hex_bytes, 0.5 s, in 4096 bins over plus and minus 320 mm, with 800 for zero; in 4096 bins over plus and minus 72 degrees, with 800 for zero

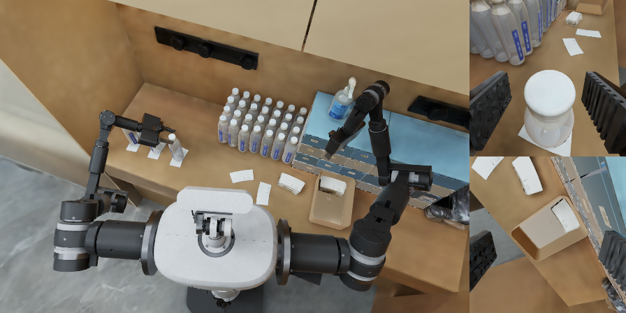R 407 987 553, -1 100 -4, 78 3 62, 80. L -281 1144 712, 86 50 -1, 0 -1 -100, 54. Camera 1346, 1 88 47, 100 -1 0

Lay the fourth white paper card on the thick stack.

8008008008008008000008307FE7C680080080055B
